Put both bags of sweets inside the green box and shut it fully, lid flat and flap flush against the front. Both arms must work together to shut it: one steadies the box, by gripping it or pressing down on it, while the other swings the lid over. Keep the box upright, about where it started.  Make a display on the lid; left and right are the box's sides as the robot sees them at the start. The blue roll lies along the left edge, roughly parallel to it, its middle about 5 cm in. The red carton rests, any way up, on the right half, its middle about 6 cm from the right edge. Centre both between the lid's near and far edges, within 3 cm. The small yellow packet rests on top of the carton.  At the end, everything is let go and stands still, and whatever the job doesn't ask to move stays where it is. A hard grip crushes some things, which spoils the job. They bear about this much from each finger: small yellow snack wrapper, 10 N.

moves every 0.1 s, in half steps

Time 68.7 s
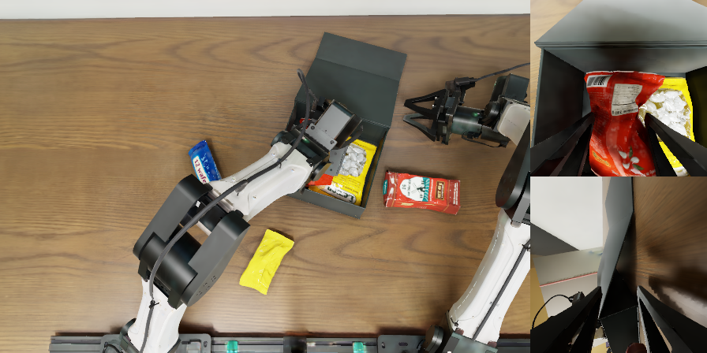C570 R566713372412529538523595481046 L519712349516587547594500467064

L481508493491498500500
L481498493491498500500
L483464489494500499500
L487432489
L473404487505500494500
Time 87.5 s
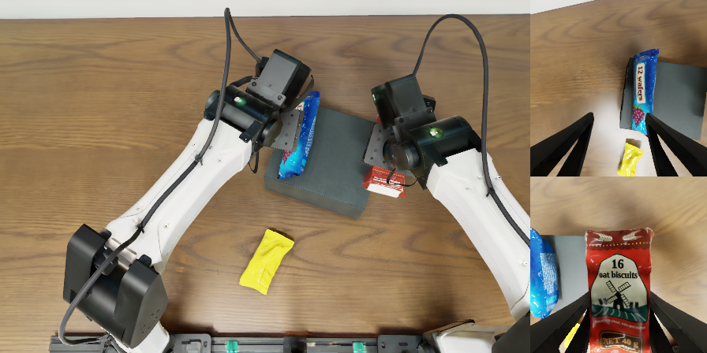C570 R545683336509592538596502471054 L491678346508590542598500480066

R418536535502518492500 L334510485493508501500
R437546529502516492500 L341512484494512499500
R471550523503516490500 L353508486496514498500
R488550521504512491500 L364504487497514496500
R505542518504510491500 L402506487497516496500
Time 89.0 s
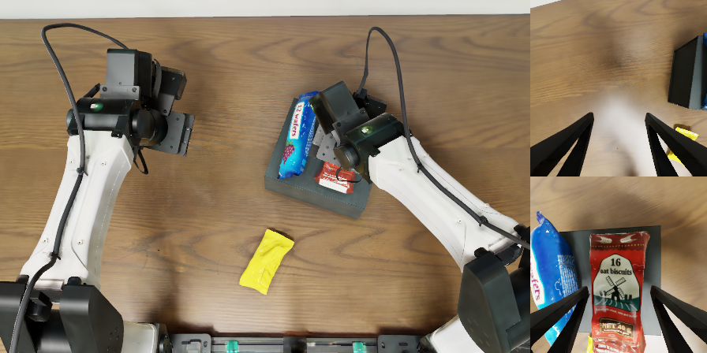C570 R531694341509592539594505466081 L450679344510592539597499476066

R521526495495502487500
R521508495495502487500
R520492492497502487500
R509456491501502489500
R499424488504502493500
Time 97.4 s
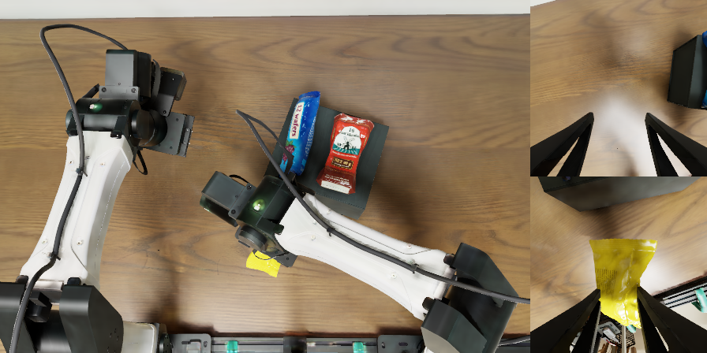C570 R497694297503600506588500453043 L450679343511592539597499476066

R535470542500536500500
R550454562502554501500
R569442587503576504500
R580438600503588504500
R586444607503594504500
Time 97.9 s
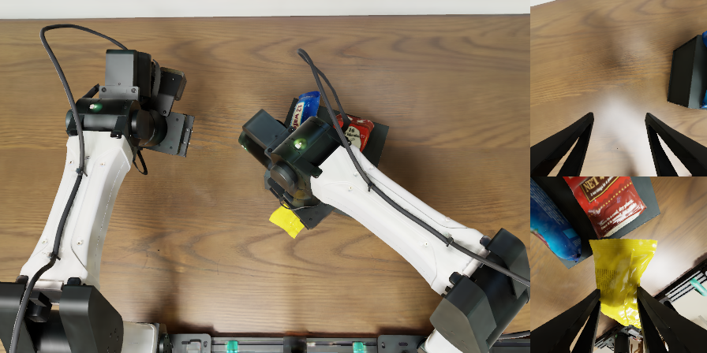C570 R512683313506600504562500422043 L450679343511592539597499476066

R583454608504594502500
R579476601498586499500
R575496597495578497500
R563512585493558496500
R551520572495542497500
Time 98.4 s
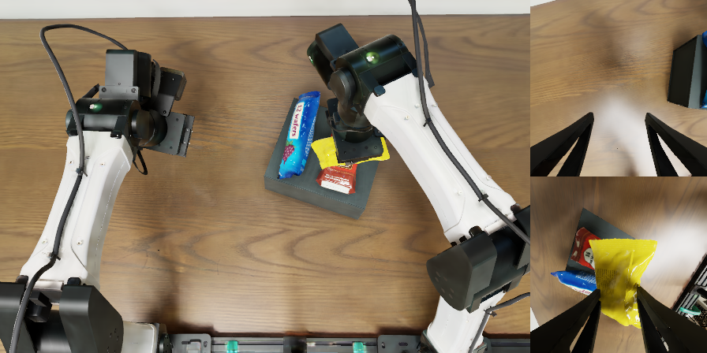C570 R529674333506600504516503401043 L450679343511592539597499476066

R533526550494524499500
R523532534494512499500
R509530518492504498500
R500528509492502498500
R496528504492500498500
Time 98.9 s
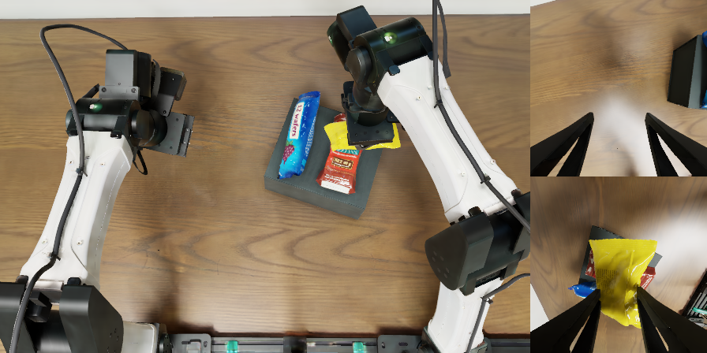C570 R534675339506600504508503400043 L450679343511592539597499476066

R495528502492500498500
R496528503492500498500
R496526503492500498500
R496522500494500499500
R496512500
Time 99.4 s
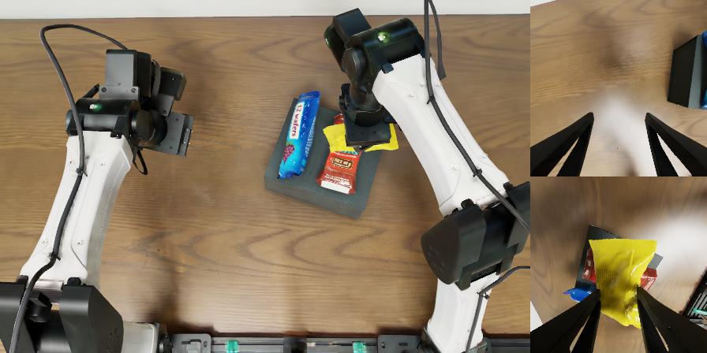C570 R533677339507600501508500400043 L450679343511592539597499476066

R498504499
R499504497
R499504497
R499504497
R501504498
R501504498
R501504498
R501504498
R501504498
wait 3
R498504499
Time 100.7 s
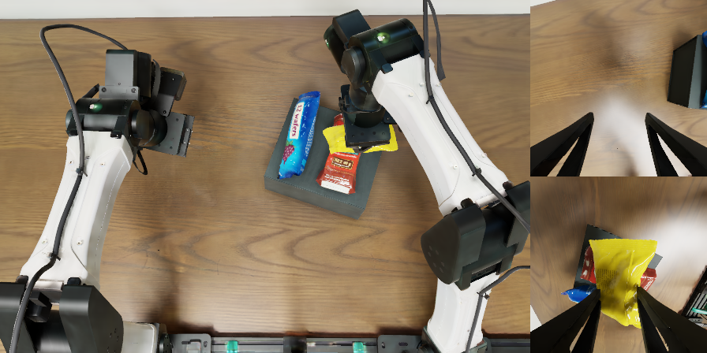C570 R533678338507600500508499400043 L450679343511592538597499476066

R498506499
R496512498
R494516499
R495520497
R495518497
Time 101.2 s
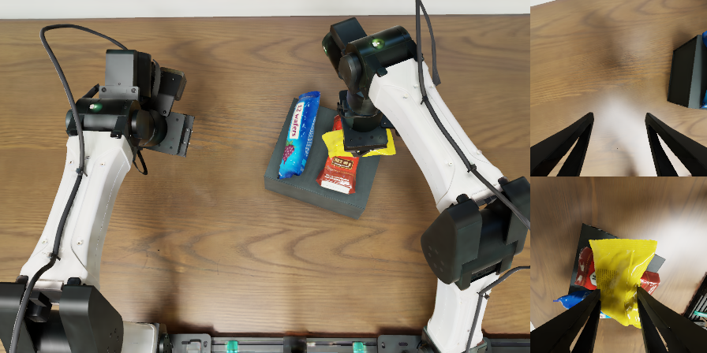C570 R533683338508600498508498400043 L450679343511592538597499476066

R495512497
R495506497
R494498499
R495498497
R494496499504500500540
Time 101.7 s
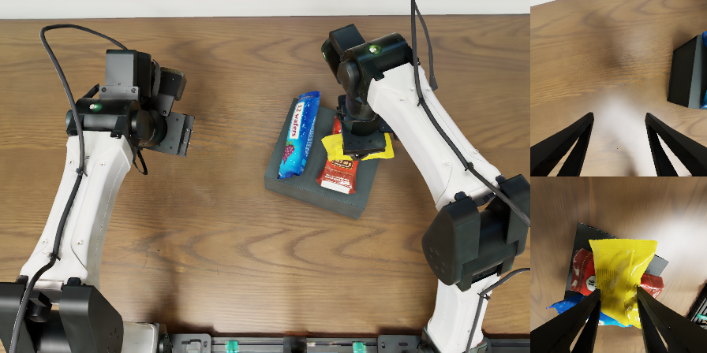C570 R533686338508600498508497400053 L450679343511592538597499476066

R494496499504500500540
R494492499504500502520
R494492499
R496486500
R494484499
R496464500506502501500
R493444501508502502500
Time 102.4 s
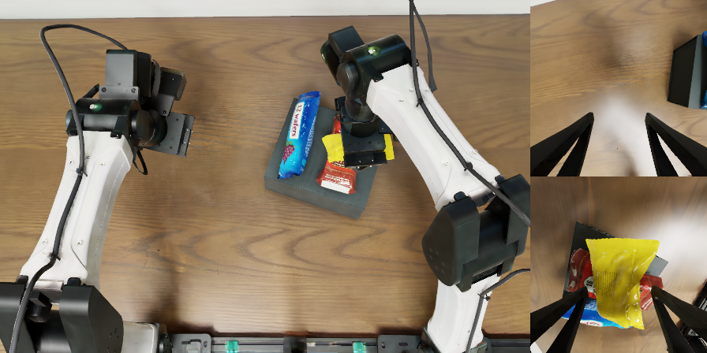C570 R533685337508600497508497400083 L450679343511592538597499476066

R495410497517502506500
R496390494526502511500
R509386469528502511500
R515380452532500511500
R519408443524500510500
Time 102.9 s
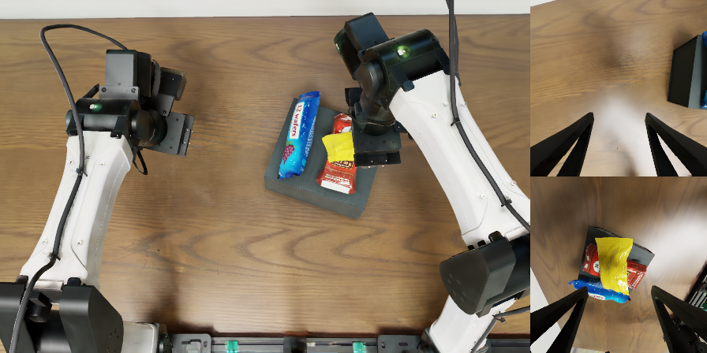C570 R535669333503600509508509401083 L450679343511592538597499476066

R521446444513502504500
R513478464
R507490481
R503488490
R502486492
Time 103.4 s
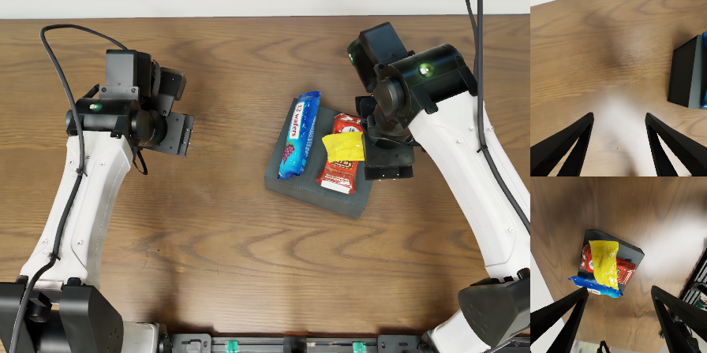C570 R537666328502599511507511401083 L450679343511592538597499476066

R502486492
R502486492
R503486495
R504488497
R503492499
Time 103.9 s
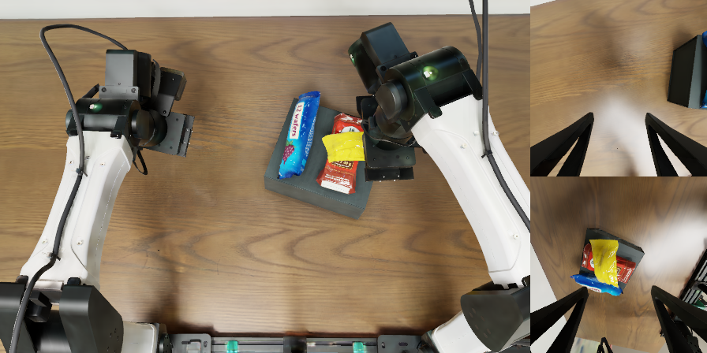C570 R536664327501599513507513401083 L450679343511592538597499476066

hold
hold
hold
hold
hold
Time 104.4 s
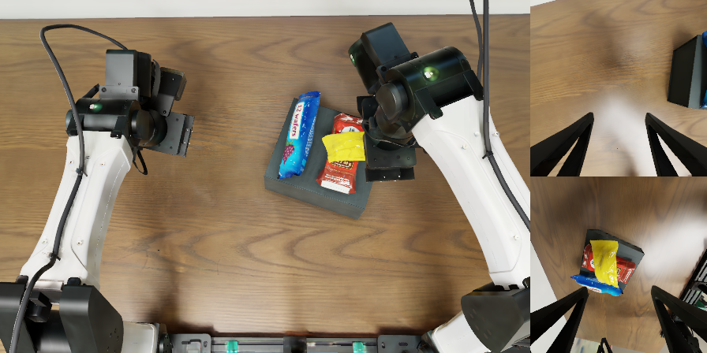C570 R537664327502599513506513401083 L450679343511592538597499476066

hold
hold
hold
hold
hold
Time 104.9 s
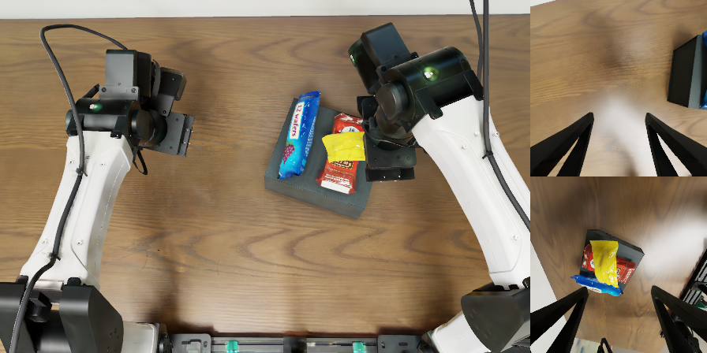C570 R537664327502599513506513401083 L450679343511592538597499476066

hold
hold
hold
hold
hold
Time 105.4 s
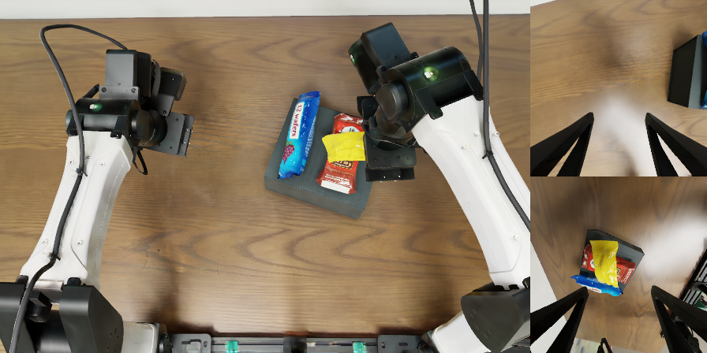C570 R537664327502599513506513401083 L450679343511592538597499476066

done
